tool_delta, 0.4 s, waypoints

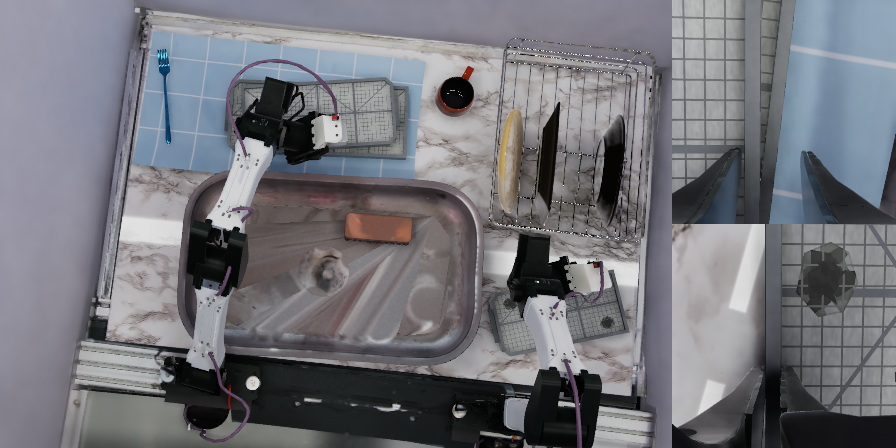R 456 1475 83, 71 70 12, 20 -3 -98, 7. L -40 1453 363, 69 72 2, 8 -5 -100, 28. Camera 1505, 0 99 14, 100 0 0

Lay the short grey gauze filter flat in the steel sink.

R495499501500497501493 L520495486502503505501
